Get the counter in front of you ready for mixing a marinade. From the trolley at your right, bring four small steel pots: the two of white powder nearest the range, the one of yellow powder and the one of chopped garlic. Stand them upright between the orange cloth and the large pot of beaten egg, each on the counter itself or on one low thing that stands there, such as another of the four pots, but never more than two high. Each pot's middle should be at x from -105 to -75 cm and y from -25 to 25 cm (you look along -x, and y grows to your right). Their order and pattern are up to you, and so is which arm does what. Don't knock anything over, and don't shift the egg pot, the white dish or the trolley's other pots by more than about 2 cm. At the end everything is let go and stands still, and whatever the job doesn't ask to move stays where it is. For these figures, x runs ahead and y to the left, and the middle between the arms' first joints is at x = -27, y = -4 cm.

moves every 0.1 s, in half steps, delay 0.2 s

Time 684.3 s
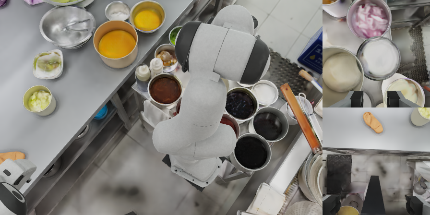C573 R388745255501600501560499580078e479659184 L580799395502600502573497568026e535662333

L588524519495500504500
L586530520495500507500
L586534520495500507500
L586536523495500507500
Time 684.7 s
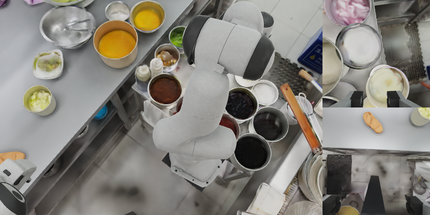C573 R388745255501600501560499580078e479659184 L592800397503600502574497567026e539666337

L577542522497498505500
L564544522498498507500
L549544519498496507500
L528534516496496508500
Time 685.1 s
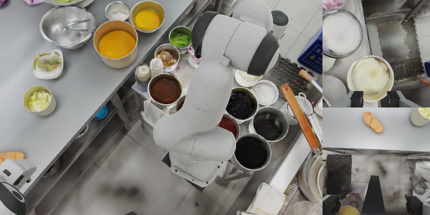C573 R388745255501600501560499580078e479659184 L607804400503600501576497565026e545671343

L519532513498496507500
L514528511498496507500
L513526510499496508500
L512526508499496508500
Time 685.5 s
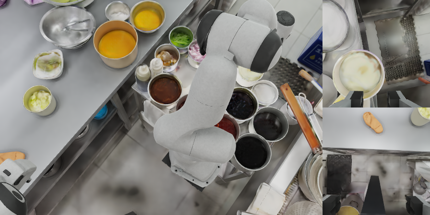C573 R388745255501600501560499580078e479659184 L612807402503600500576497565026e548675346

L511524507499496508500
L508522507498496507500
L507522505498494507500
L504524505499494508500
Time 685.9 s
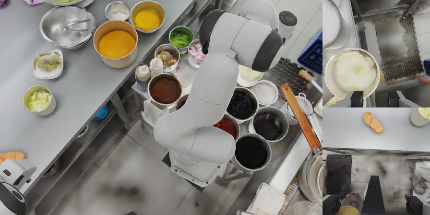C573 R388745255501600501560499580078e479659184 L615809403503600500576497564026e550678348

L503522503499496508500
L498518501499496508500
L494514502499496508500
L491512502501496507500
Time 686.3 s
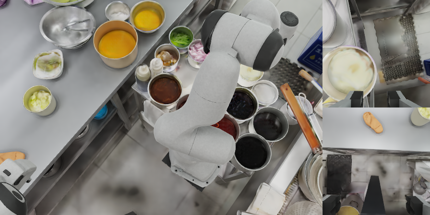C573 R388745255501600501560499580078e479659184 L616810403503600500576498564026e551679349

L490510503501496507500
L490510500501494507500
L492508499499496506500
L496506498
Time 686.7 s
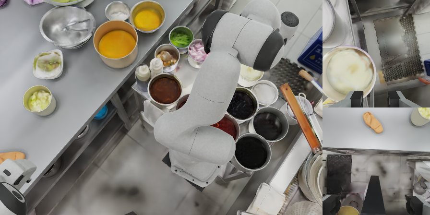C573 R388745255501600501560499580078e479659184 L615811403501600500576499565026e552680349

hold
hold
hold
hold
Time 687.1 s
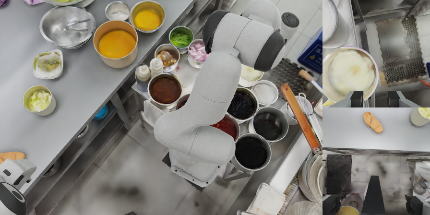C573 R388745255501600501560499580078e479659184 L615812403500600500575500566026e552680349

L498510501
L498524501
L500546503
L503564503
L507572505
L509570505
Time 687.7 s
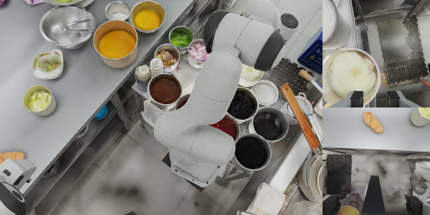C573 R388745255501600501560499580078e479659184 L614816403498600499575502566026e553683351

L509562508
L509540508
L509530508
L508524507
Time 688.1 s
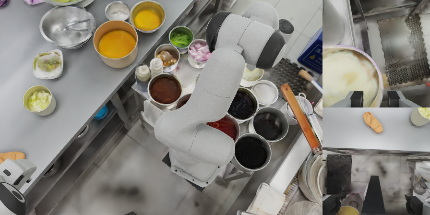C573 R388745255501600501560499580078e479659184 L614826403498600499575503566026e556688354

L508522507
L507522505
L508518504
L508518504
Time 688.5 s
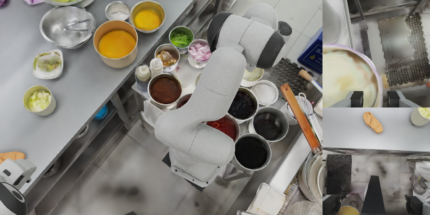C573 R388745255501600501560499580078e479659184 L614829404498600499575502566026e557691356

L508518504
L507518505
L505514503
L505508503
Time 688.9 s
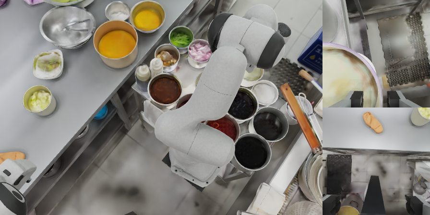C573 R388745255501600501560499580078e479659184 L614832404498600499575502566026e558693356

L505504503
L505500503
L507500502
L504500502
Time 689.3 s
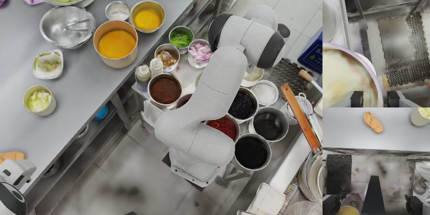C573 R388745255501600501560499580078e479659184 L615833404499600499575501566026e558694357

hold
hold
hold
hold
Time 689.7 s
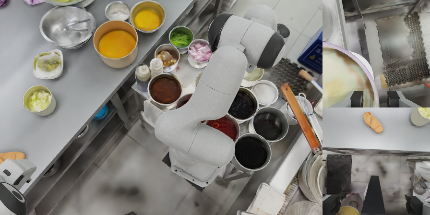C573 R388745255501600501560499580078e479659184 L615833404500600500575500566026e559694357

L499500498500500500474
L499500498500500500474
L499500498500500500489
hold
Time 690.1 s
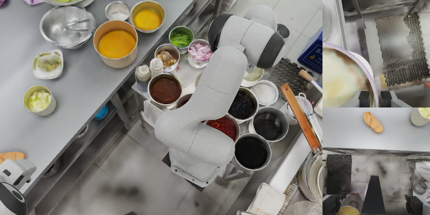C573 R388745255501600501560499580078e479659184 L615833404500600500575500566004e559694357

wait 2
L497486500495500504497
L496472501493500508497
L494444502490500510497
L495418507487500513497
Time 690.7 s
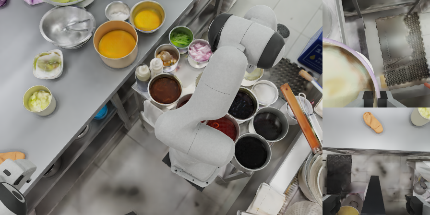C573 R388745255501600501560499580078e479659184 L615833404499600500575500566004e558694357

L496382508489500509497
L498354510491500505498
L495336507494502502498
L491328502494504502498
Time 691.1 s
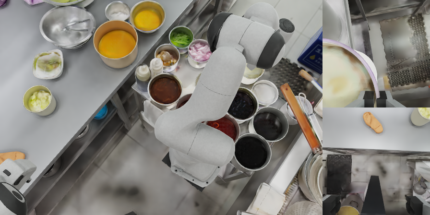C573 R388745255501600501560499580078e479659184 L615821407495600497574506567003e555687353

L487342493494504502498
L484360487494504502498
L483388483493504501498
L483410483493504501498
